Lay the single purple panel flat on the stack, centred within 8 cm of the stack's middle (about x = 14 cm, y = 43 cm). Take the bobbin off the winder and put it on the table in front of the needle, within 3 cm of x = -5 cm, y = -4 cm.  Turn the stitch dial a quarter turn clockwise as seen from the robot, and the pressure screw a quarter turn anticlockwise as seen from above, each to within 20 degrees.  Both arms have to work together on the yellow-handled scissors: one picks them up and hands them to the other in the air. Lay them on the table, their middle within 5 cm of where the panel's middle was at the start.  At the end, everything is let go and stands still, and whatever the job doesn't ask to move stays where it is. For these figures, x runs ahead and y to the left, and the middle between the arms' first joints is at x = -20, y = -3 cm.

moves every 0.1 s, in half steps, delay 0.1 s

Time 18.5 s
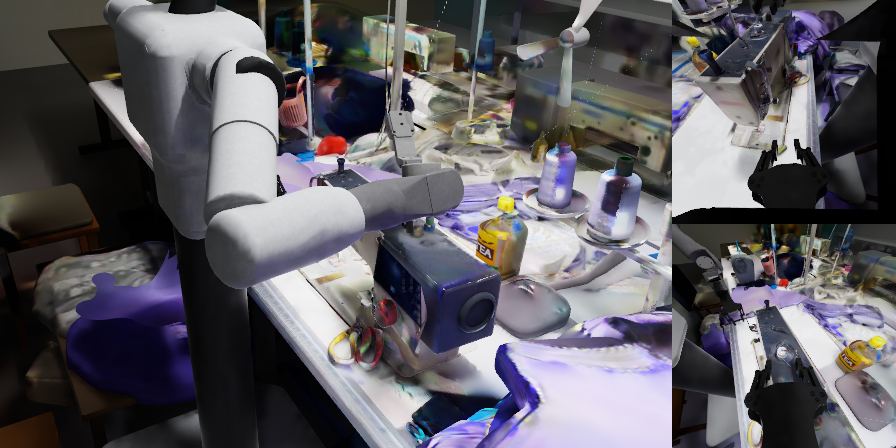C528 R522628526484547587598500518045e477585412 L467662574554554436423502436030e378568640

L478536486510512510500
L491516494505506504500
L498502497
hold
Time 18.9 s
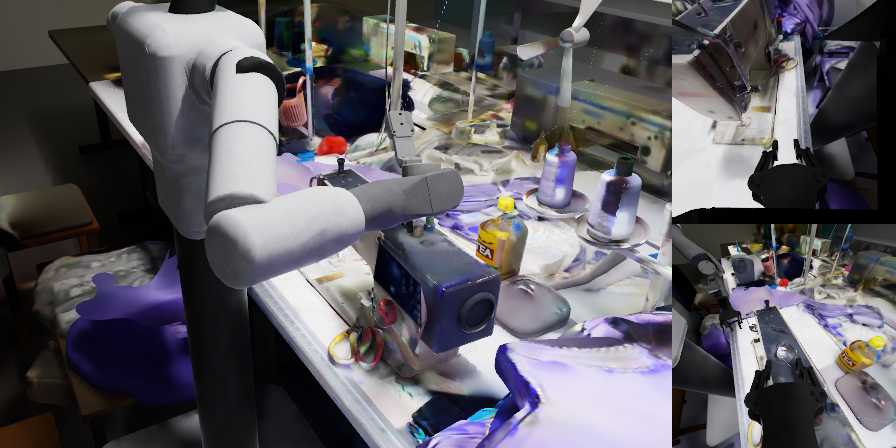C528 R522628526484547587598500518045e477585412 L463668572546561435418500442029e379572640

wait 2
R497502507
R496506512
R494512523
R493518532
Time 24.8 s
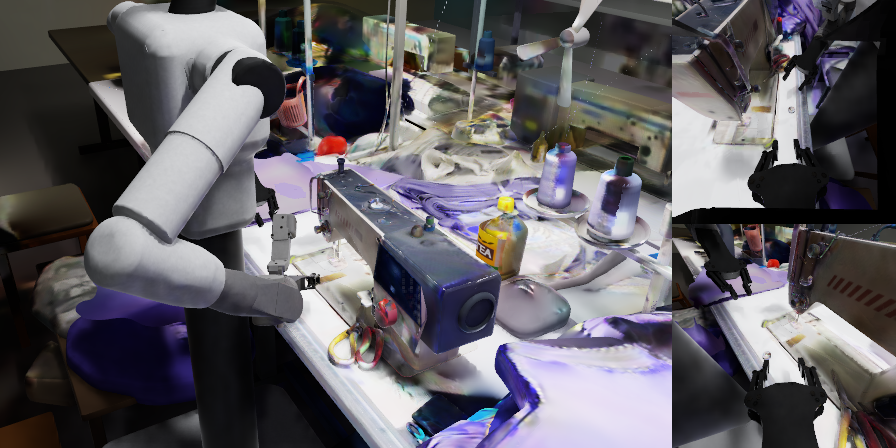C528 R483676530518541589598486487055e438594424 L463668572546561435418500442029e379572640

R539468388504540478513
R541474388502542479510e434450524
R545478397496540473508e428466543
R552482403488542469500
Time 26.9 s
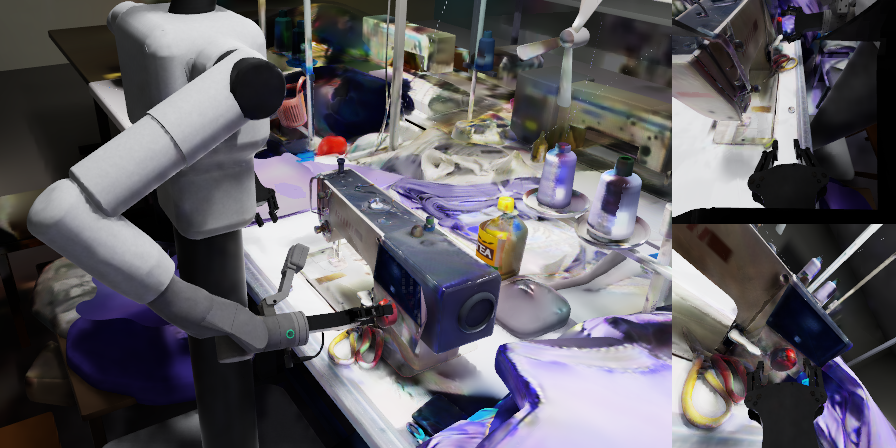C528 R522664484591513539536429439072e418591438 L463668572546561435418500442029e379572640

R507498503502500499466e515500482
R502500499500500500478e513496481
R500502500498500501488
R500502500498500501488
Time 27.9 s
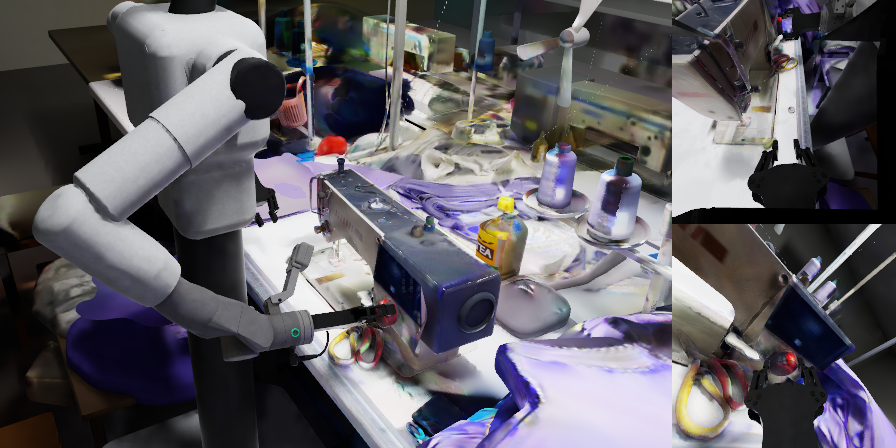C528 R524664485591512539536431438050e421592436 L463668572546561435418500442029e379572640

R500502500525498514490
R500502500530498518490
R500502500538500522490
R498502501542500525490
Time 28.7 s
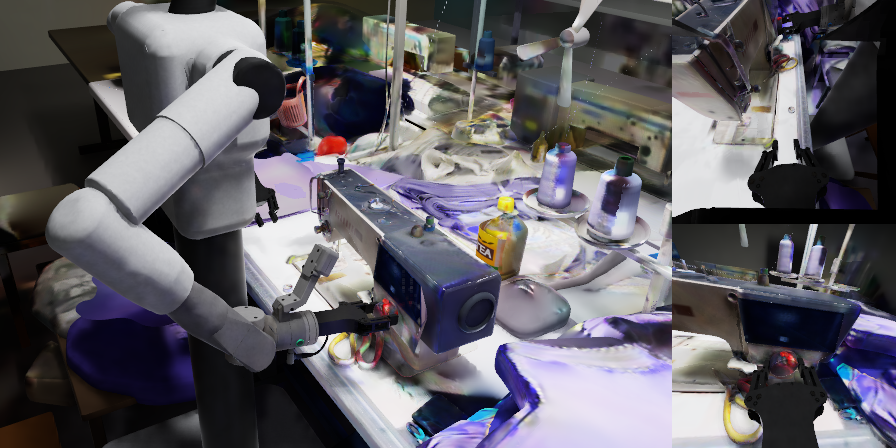C528 R524664485587517547549488414050e431588425 L463668572546561435418500442029e379572640

R500502503544498525490
R498502504544498525490
R498502504543498526490e546496478
R498502504543498526490e532498487
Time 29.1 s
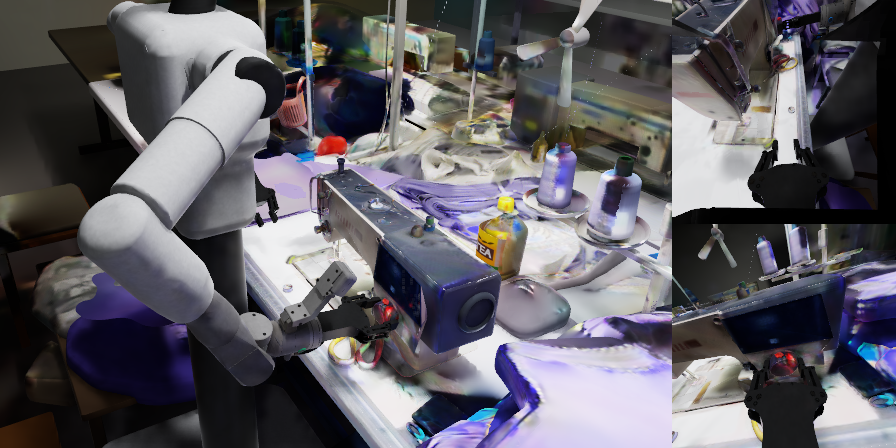C528 R524664485583516553548527416050e443586417 L463668572546561435418500442029e379572640

R498502504542498525490
R498502504540498523490
R498502504533498519490
R498502504526498516490e490506507
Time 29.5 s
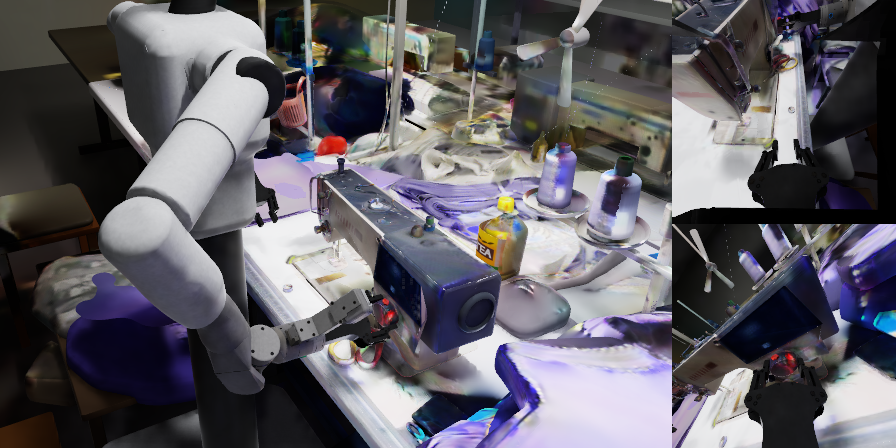C528 R524664485581514558540559430050e448586415 L463668572546561435418500442029e379572640

R498502504518498512490e486506508
R498502504513498508490
R498502504507498503523
R498502504501498502523
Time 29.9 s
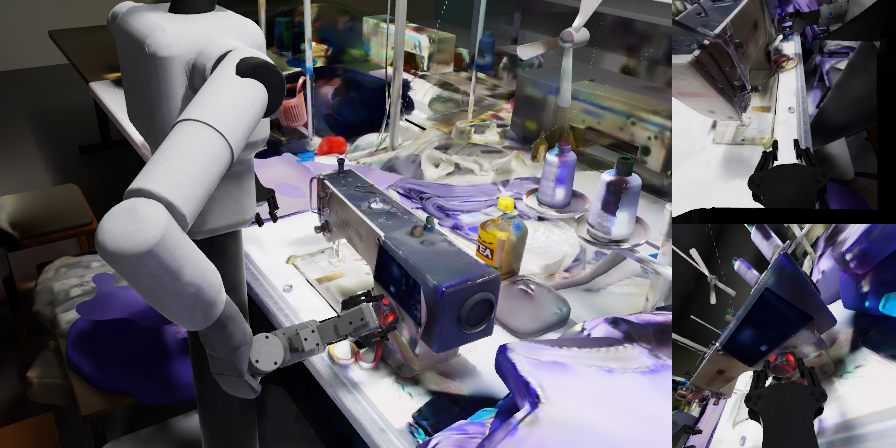C528 R524664485579512560536570439053e447587416 L463668572546561435418500442029e379572640

R500502500500500500516
hold
hold
hold
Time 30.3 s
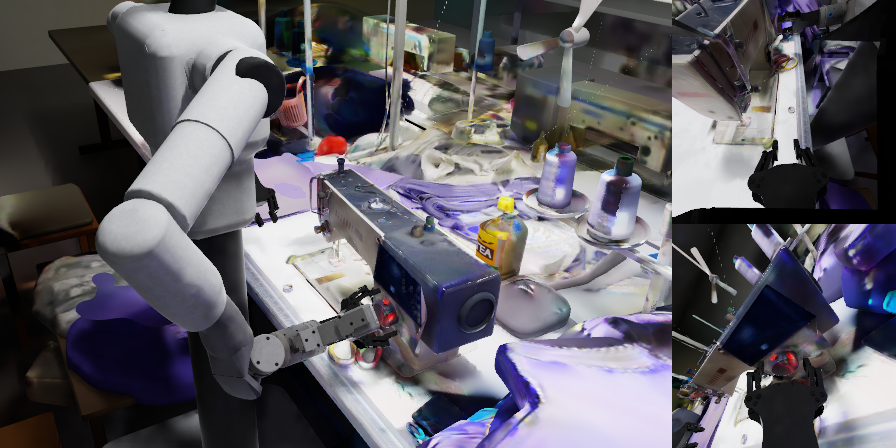C528 R524664486579512561536571439071e447587416 L463668572546561435418500442029e379572640

hold
R489500491
R476500483
R458510478490494500500
R449516479480488499500
R453524499463474496488
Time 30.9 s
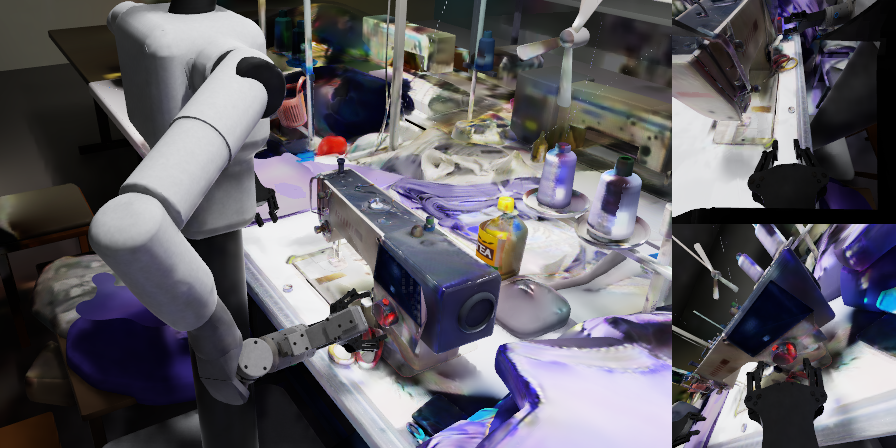C528 R518665483577514562539568437071e447584415 L463668572546561435418500442028e379572640

R457530515451464493488
R462528526450460491482
R463530528448458492488
R466528528448458492484
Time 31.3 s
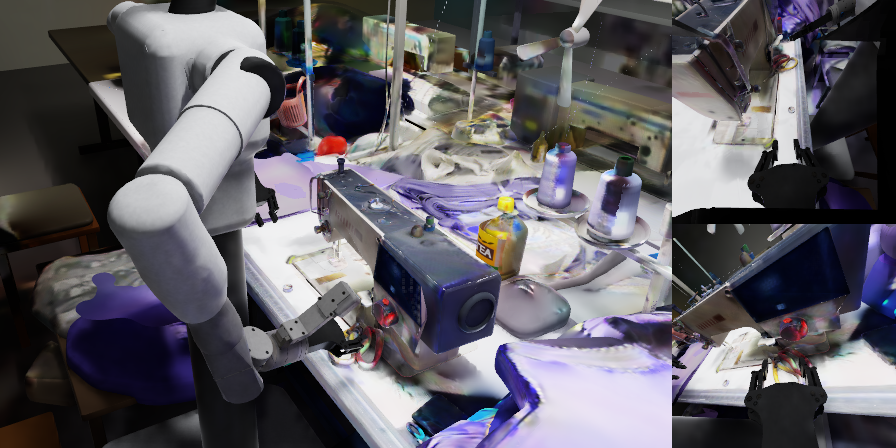C528 R508672486560535572560540431054e454577411 L463668572546561435418500442028e379572640

R466526528450460491489e525464490
R466526528450462491484e521472492
R469524529450462491489
R477514526464470494490
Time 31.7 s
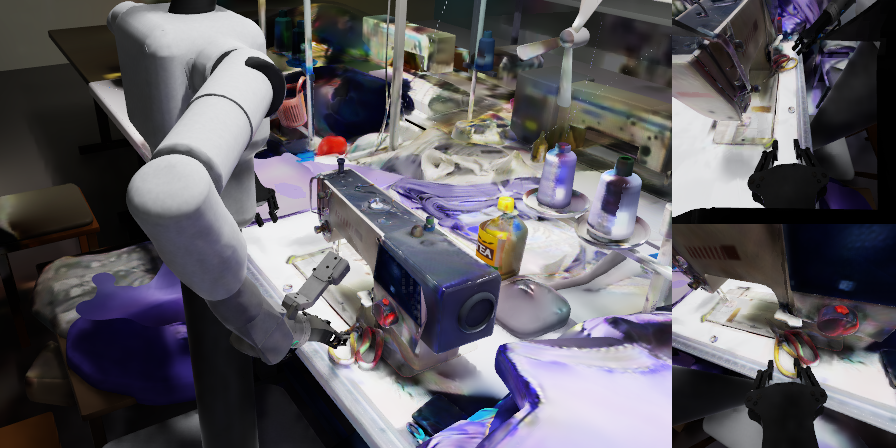C528 R501680491542560568581510442034e461570408 L463668572546561435418500442028e379572640

R483508521478478496495
R491504511489490498500
R500498507
hold
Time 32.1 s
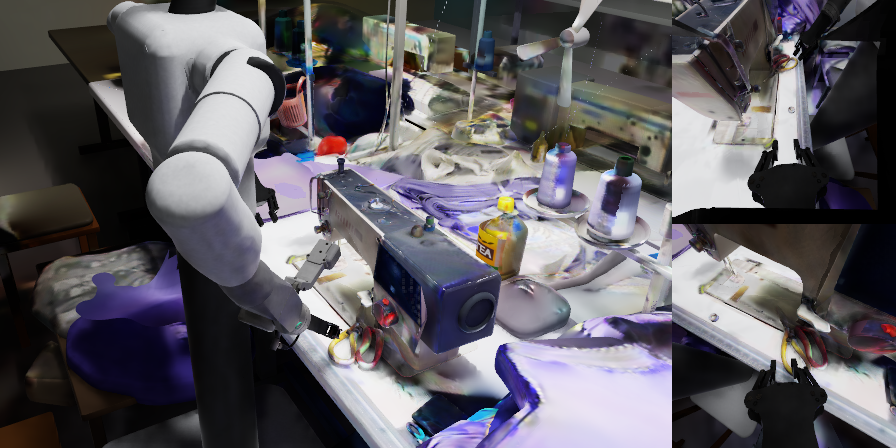C528 R498682494535569563588500452028e465570408 L463668572546561435418500442028e379572640

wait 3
R504506509498502501500
R509514516
R516522526500506500500
R519534528498510501500
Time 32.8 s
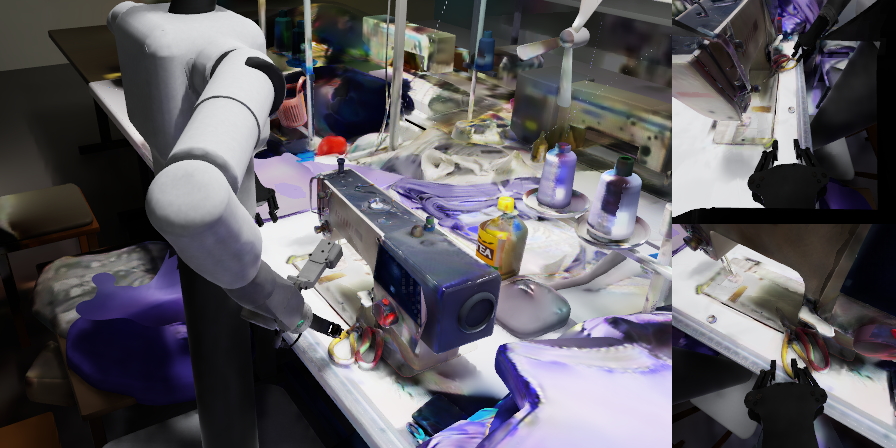C528 R499684497535570562587500451028e464573408 L463668572546561435418500442028e379572640

R519534523500506500500
R514528517
R509522509
R505516507
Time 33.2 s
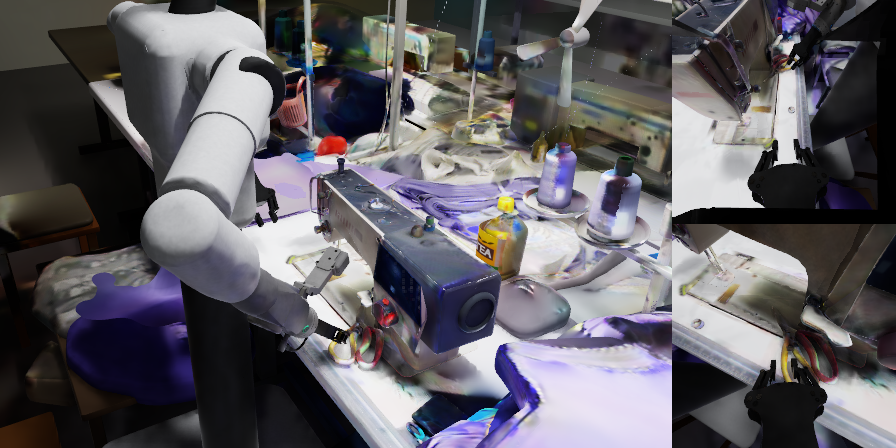C528 R502690501537570560585500448028e461581411 L463668572546561435418500442028e379572640

R501512502500500500472
R500510500498500501472
R500504500498500501485
R498504497498500501487
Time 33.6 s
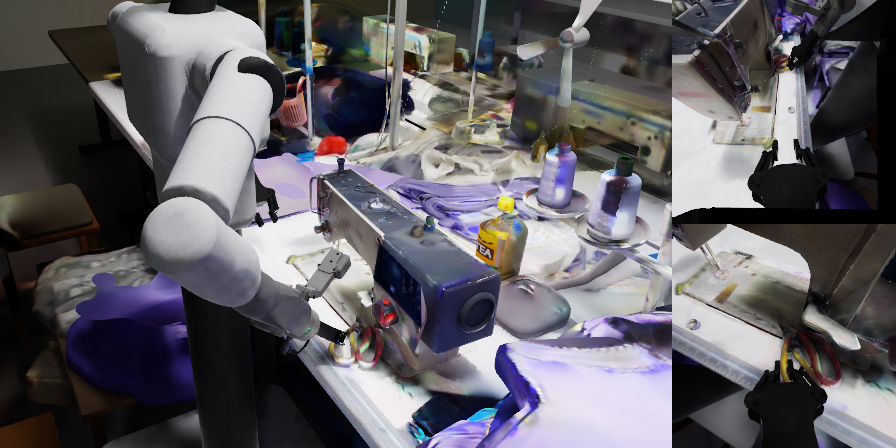C528 R502692502537570560585500448014e461584411 L463668572546561435418500442028e379572640

R498504497500500500487
R498504497500500500487
R498504497
R498504497
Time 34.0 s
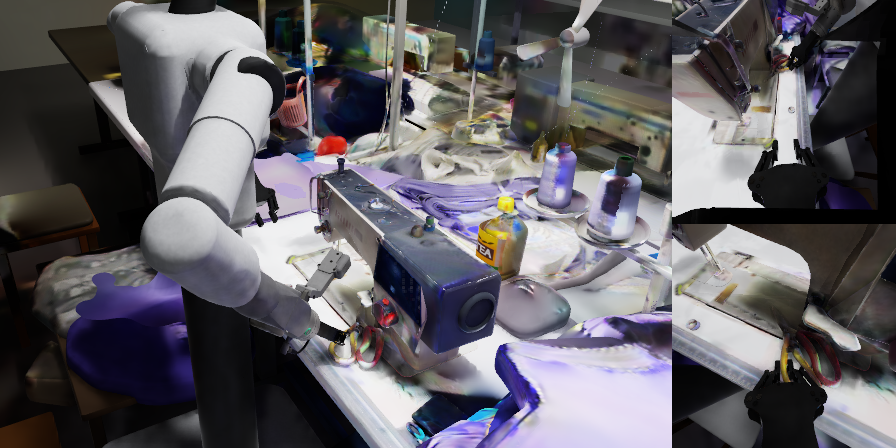C528 R502692502538570561585500448014e461583411 L463668572546561435418500442028e379572640

R498504497
R498504497
R495496496 L505500489
R492488496 L511498480
R480472499498492501490 L521492456
R475460506500486500490 L526492443500502500500
R458462513502470499490 L531488432
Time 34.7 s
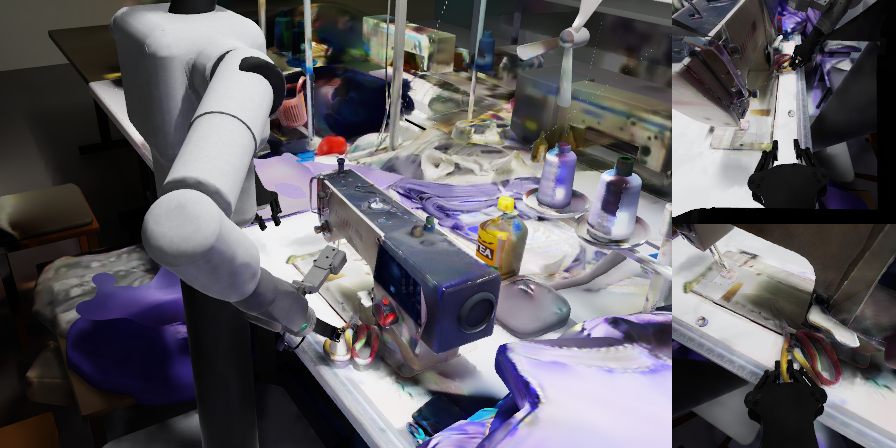C528 R499689501535571561587500451014e463580410 L465668567545562436418500442028e380576640

R445468519502456499490 L531488432499504498500
R447472525500450500490 L530486431
R452472533502450499490 L531488432
R459474539502450499490 L533488433500502500500
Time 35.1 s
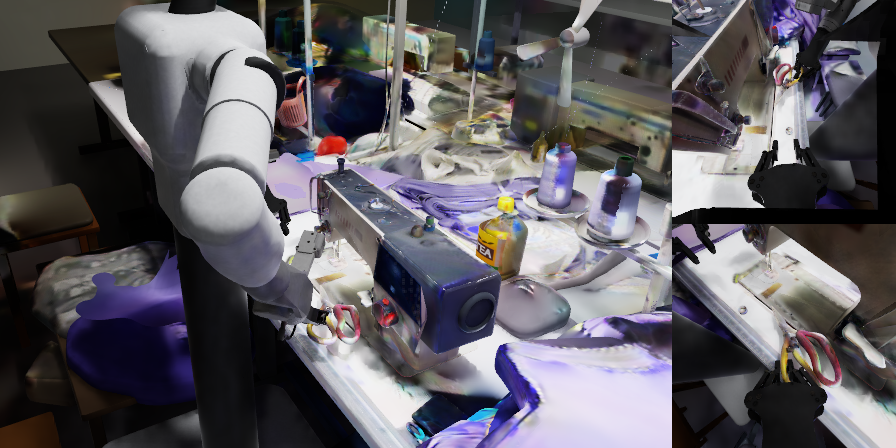C528 R488683505514571569598500480014e474573409 L471667554544563436418500443028e384588638

R463476541503450500490 L535488434
R467476543503450500490 L540490438
R468476542503450498490 L542494441499498498500
R478478535503464498490 L548500447499492498500e529572458
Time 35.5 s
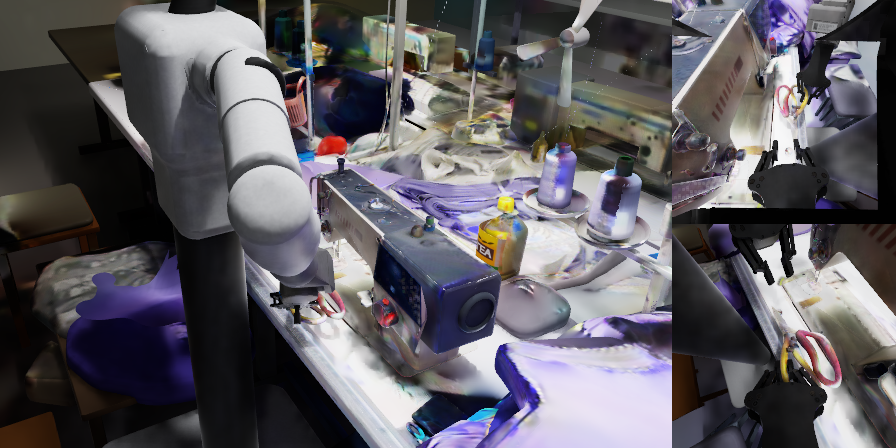C528 R479679512487572569599501517014e484574410 L479665541544563436417500444028e391601634

R487484526503476498490 L551500447499492498500e530572452
R494490516503488498490 L549502451497492500500
R500494510 L550502453497492500500
R499496506 L538502464500492500500
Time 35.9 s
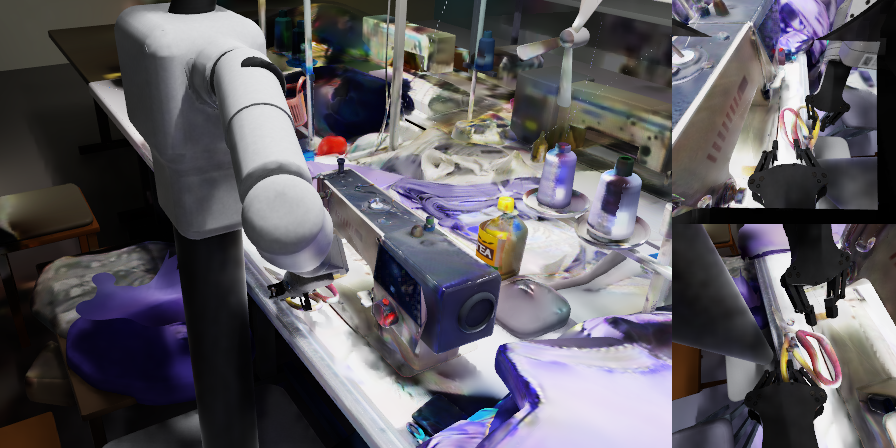C528 R477677516478571567595500531014e487576411 L489666531548563438421500439028e398614626

R501494504 L525500473
R501494504 L510502486
R501496504 L502502496
R500498503
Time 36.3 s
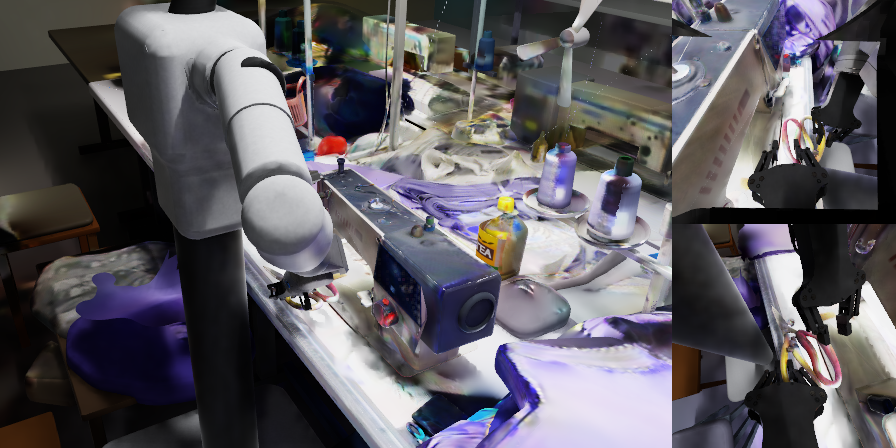C528 R477677516478571567595500531014e487576411 L493666527549563440422500437028e403620621

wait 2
L506506491
L513510484
L519520475501500502500
L523528470
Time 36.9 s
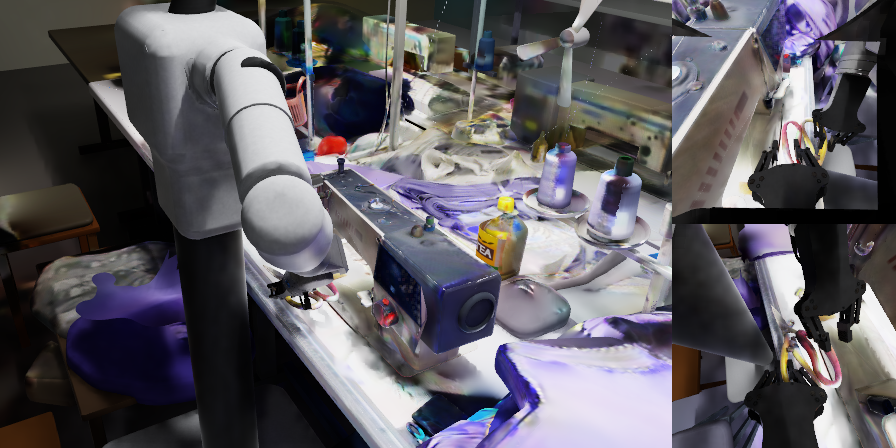C528 R477677516478571567595500531014e487576411 L495668525549563440423500437028e404621619

L517530476
L510532486
L505526494
L503518493
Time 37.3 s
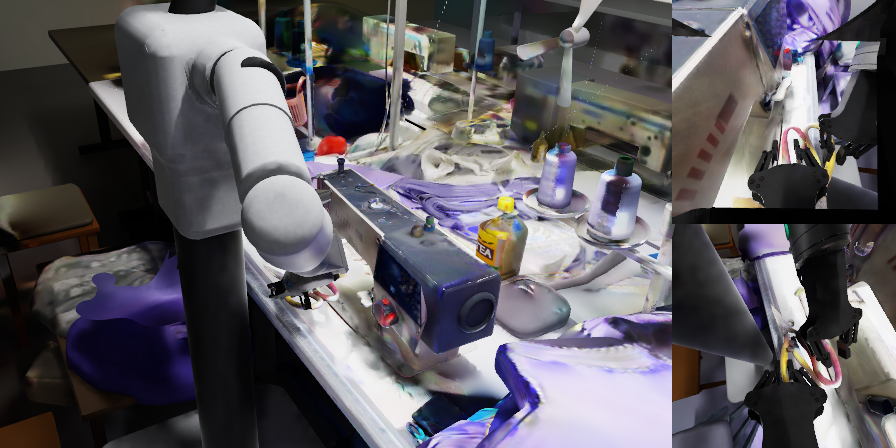C528 R477677516478571567595500531014e487576411 L498674521549563440423500437028e408624615

L500508497501500502472
L499502498501500502472
L499498498500500500484
L499498498500500500485
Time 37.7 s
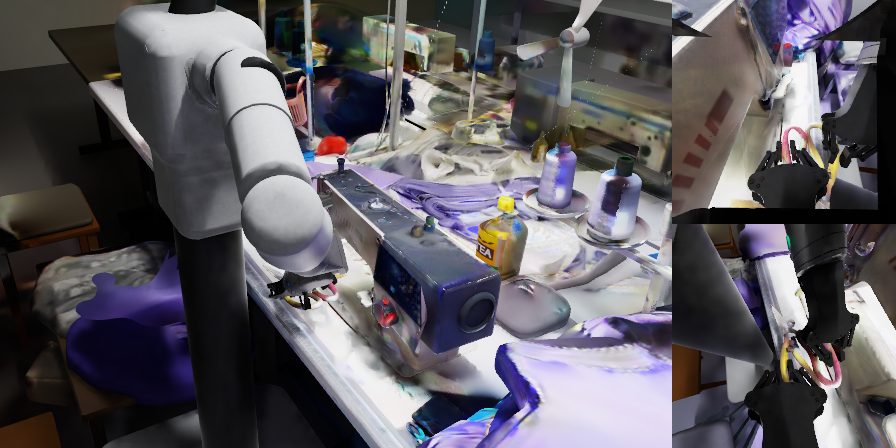C528 R476677516478571567595500531014e487576411 L498676521549564441423500437015e409625614

L499498498498500501485
L500498497498500501485
R500500500500500500514
R500498500
R502496499500500500511
R500496497
